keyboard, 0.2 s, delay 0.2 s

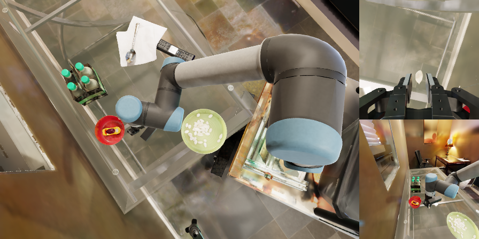R -143 941 145, 0 100 0, -63 0 -78, 20. Camera 975, 0 99 17, 100 0 0

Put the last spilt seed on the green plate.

> f2 w1
